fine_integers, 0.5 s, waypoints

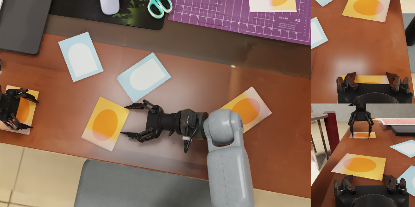R 360 96 7, -4 90 -44, 100 5 1, 76. L 325 364 9, 1 -43 -90, -100 -2 0, 76. Camera 128 -39 1301, 22 4 -97, 19 -98 0
36006,9614,708,-14833,-15743,-9422,7571,32545,36382,905,20001,-19584,4509,7580

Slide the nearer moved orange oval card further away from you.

35303,12385,364,-15129,-15613,-9573,7462,32151,37962,505,19970,-19619,4340,7476
